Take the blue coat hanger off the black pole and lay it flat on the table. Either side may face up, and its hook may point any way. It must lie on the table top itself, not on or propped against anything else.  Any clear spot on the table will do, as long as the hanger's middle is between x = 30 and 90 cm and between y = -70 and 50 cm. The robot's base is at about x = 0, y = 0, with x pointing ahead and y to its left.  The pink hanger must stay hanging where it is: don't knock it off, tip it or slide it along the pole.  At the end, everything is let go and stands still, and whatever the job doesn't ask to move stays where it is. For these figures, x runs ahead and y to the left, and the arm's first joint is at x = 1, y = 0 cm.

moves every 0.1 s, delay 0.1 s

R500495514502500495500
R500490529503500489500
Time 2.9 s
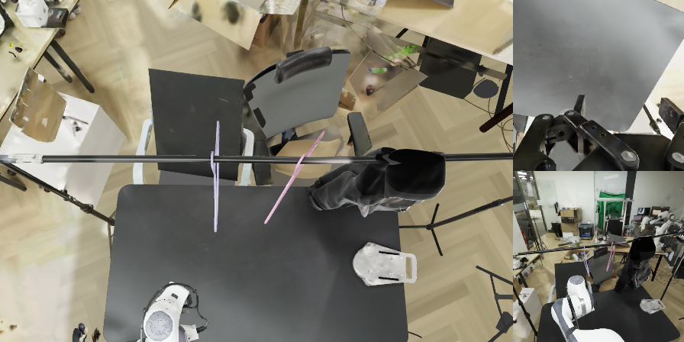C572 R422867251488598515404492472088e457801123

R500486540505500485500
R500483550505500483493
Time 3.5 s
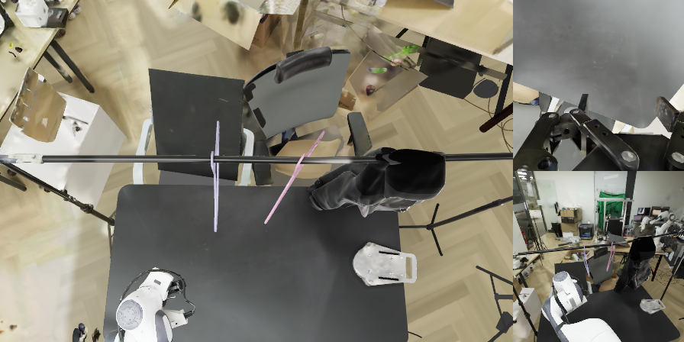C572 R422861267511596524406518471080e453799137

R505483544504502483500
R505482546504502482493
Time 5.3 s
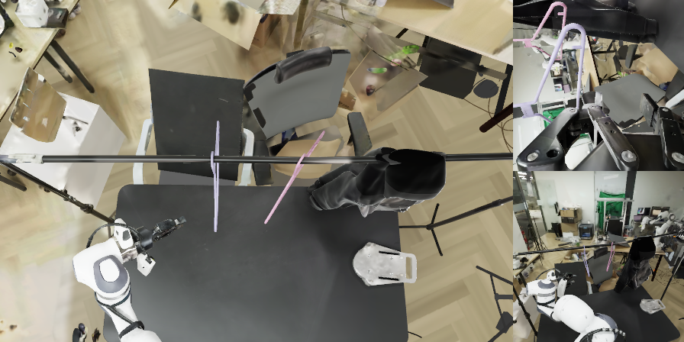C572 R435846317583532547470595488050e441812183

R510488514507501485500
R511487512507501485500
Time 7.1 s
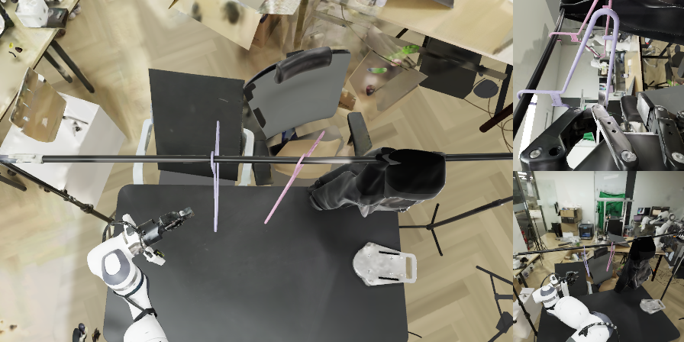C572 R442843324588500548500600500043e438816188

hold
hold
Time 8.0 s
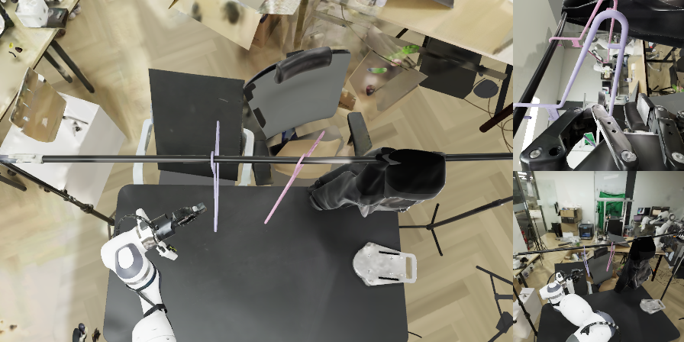C572 R456842329589498546502600501043e441816189

R527496520499498502500
R517497516498497502500
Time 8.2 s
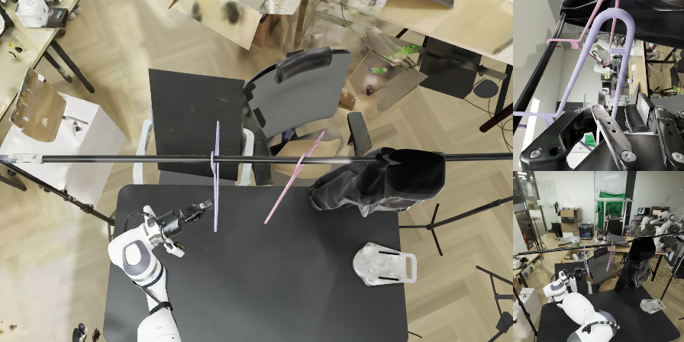C572 R460841330589498546501600501043e443816190

R512498514498497502500
R508498513498498501500
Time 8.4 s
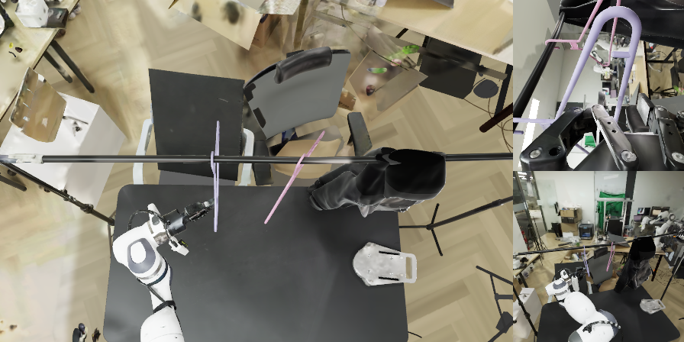C572 R463841332589499546501600501043e443816190

R505498511498498501460
R503498511498498501460
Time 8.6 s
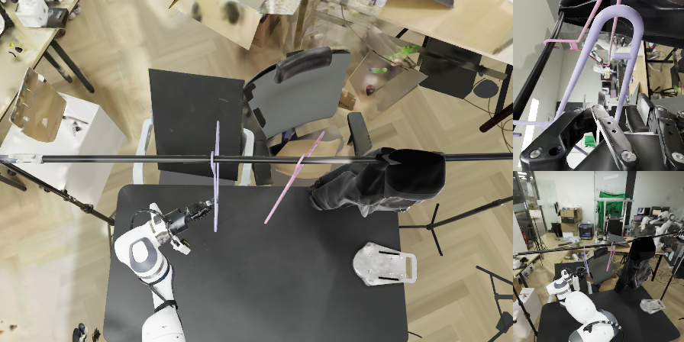C572 R463841332589498546501600501041e444816190

R501499510498498501460
R501499510498498501468
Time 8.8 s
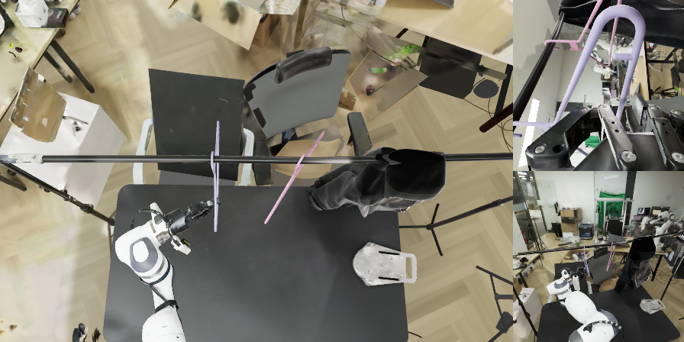C572 R464841332589498546501600501023e444816190

R501499510498498501477
R501499510498498501486
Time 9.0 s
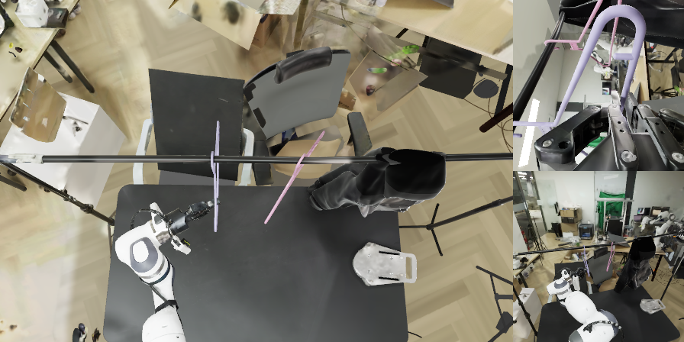C572 R463841332589498546501600501007e444816190

R501499509498498501492
R501500506498499501493
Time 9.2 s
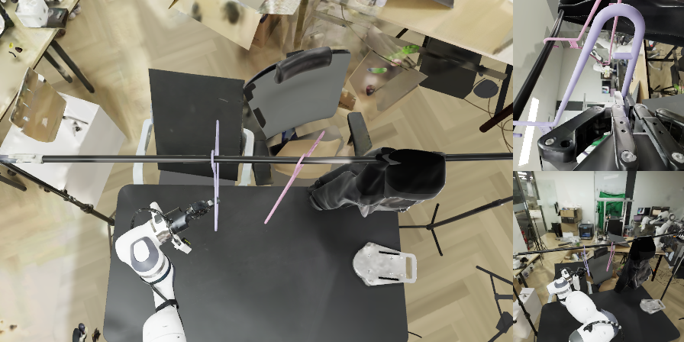C572 R464840333588499547500600501007e444817190

R500501504498499500493
R498502502
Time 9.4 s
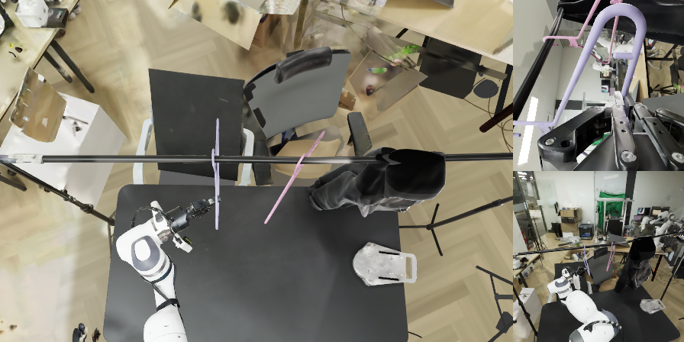C572 R464840334588499548500600501007e444817191

R498502501
R498502500
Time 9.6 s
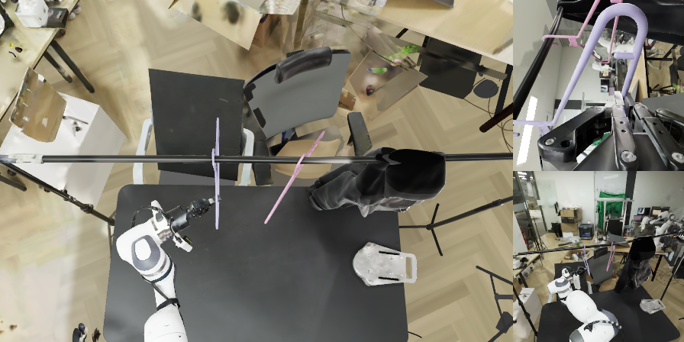C572 R464840334588500548500600500007e444817191

hold
R499490500
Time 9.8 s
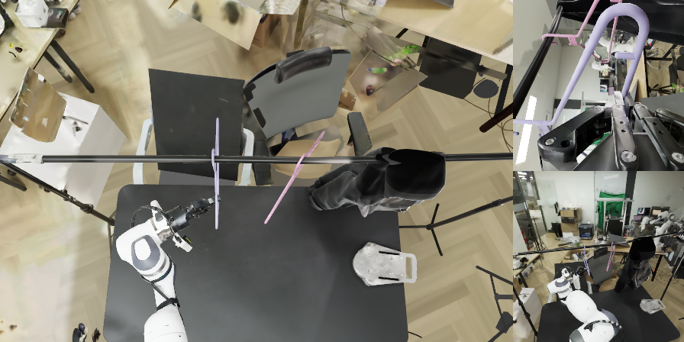C572 R464840335588500548500600500007e444817191

R500480500
R500475499
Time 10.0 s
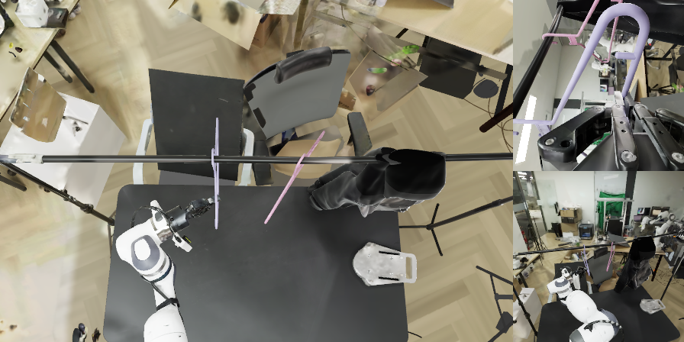C572 R464839335588500548501600499007e444817191

R501474498
R501481497
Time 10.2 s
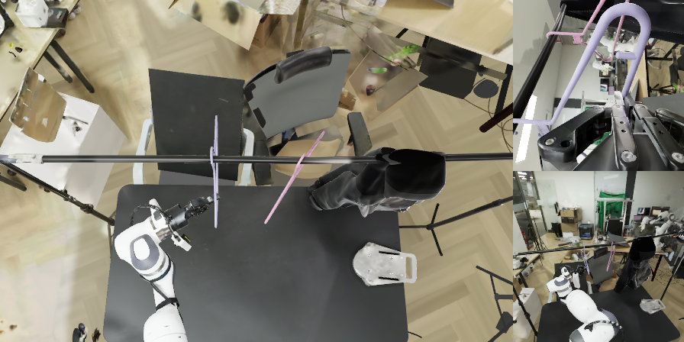C572 R463836335588499548501600499007e444817191

R502487496
R502492495
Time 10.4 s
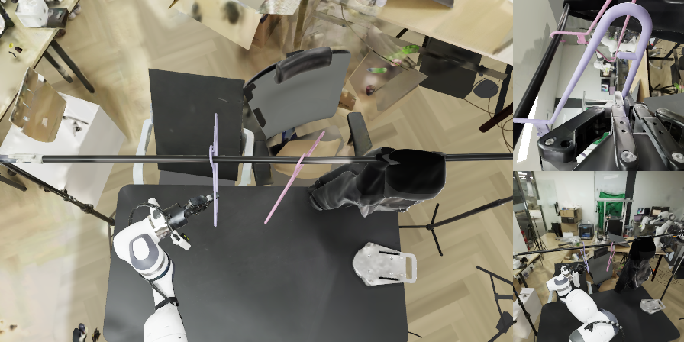C572 R463834336588499548501600499007e444817191

R502494495
R502495495
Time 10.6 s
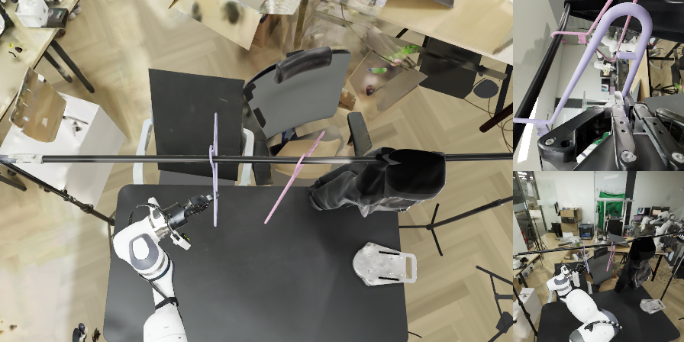C572 R463834336588499548501600499007e444817191

R502495495
R502495495
R501497495
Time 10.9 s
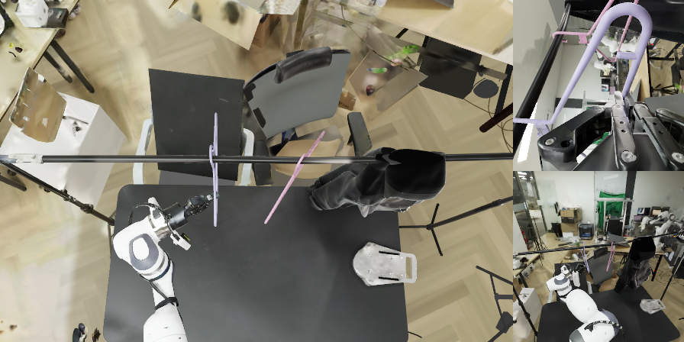C572 R464833336588499548501600499007e445817191

R501499496
R501502496
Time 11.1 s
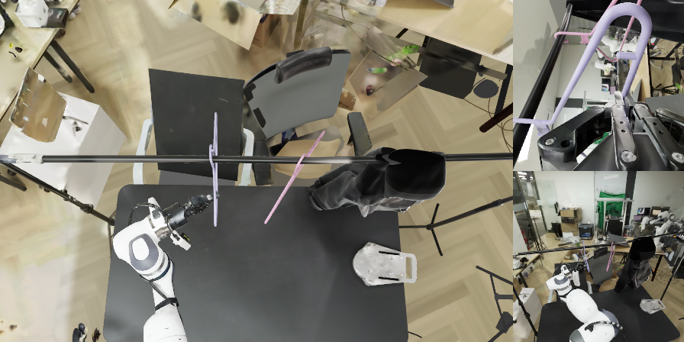C572 R464832335588499548501600500007e445816190

R501504496
R501504497
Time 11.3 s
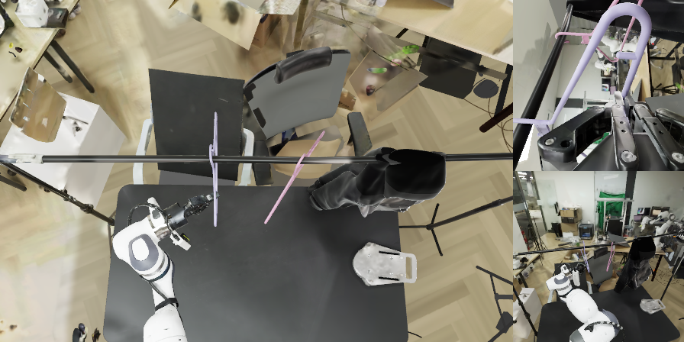C572 R464832335588500548501600499007e445816190

R501503497
R500501498
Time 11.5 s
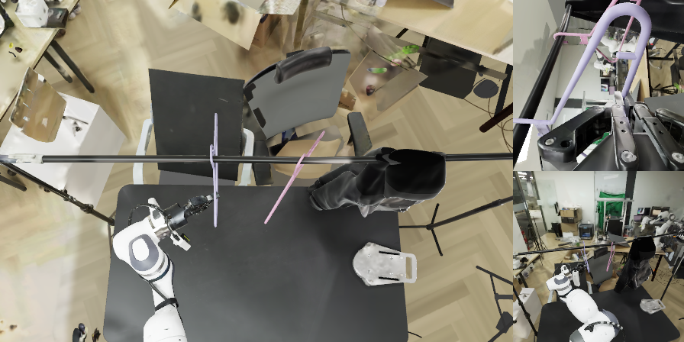C572 R464832335588500548501600499007e445816190

hold
hold
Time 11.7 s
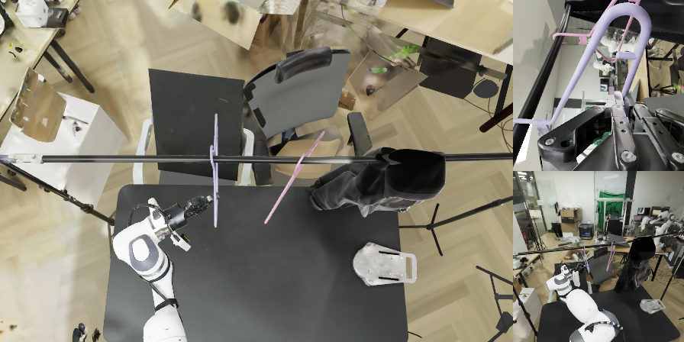C572 R464833335588500548501600499007e445816190

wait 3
R500500495
R500500491
R499500485
